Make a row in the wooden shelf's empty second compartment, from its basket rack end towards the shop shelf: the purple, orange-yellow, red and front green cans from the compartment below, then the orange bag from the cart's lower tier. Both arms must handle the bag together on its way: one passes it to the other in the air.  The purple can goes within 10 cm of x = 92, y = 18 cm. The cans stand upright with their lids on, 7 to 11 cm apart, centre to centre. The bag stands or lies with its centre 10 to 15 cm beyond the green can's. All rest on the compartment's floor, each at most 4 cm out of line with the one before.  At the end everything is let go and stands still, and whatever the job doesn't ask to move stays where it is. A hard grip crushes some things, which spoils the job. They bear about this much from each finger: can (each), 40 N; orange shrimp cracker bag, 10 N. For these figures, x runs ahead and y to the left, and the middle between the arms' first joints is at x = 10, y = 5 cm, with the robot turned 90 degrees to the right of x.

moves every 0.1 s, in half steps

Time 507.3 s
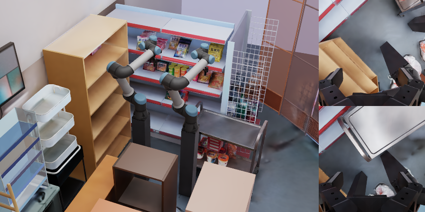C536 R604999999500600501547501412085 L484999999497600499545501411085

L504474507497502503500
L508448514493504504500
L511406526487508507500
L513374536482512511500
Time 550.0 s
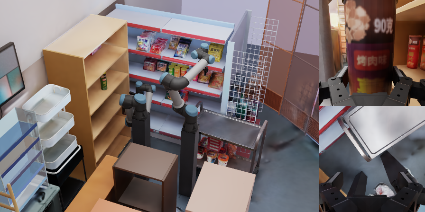C536 R604999999500600501547501412085 L408999999442499418418500558064

L426392438502512500490
L424388437502512500490
L416376431502514500490
L409366426502514500490
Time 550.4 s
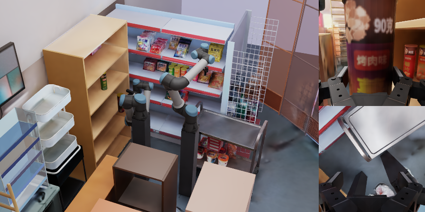C536 R604999999500600501547501412085 L398999999438499421421500562064

L427394442502512500490
L427392440500512500490
L424388437500512500490
L416378431500514500490
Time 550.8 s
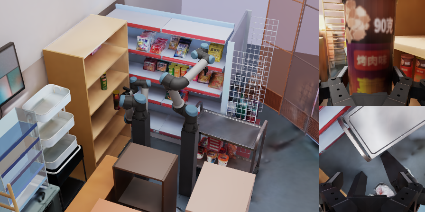C536 R604999999500600501547501412085 L389999999434499425425500566064

L408366424502514500490
L405360421502514500490
L426392438502512500490
L426392436502512500490
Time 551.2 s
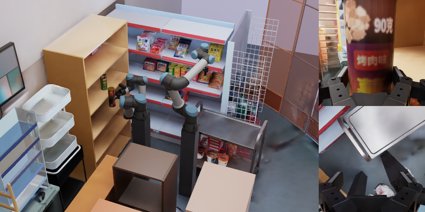C536 R604999999500600501547501412085 L378999999430500429429500570064

L423388435500512500490
L416378431500514500490
L407372427500514500490
L402372426502516500490
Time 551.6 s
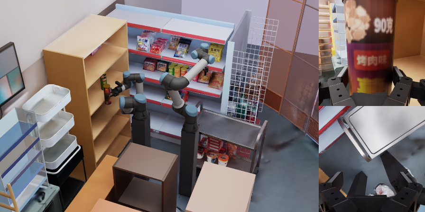C536 R604999999500600501547501412085 L369999999426499433433500574064

L415398441502514500490
L426424455502512500490
L438448468502510500490
L449466478500508500490
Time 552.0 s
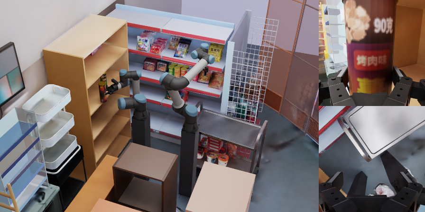C536 R604999999500600501547501412085 L359999999422500437437500578064

L453478487500508500490
L452484492500508500490
L451490496500510500490
L454492497500510500490
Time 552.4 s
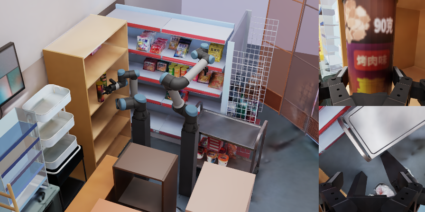C536 R604999999500600501547501412085 L354999999420500440440500580064

L452496500500510500490
L453500502500510500490
L451502502500508500490
L453504504500508500490
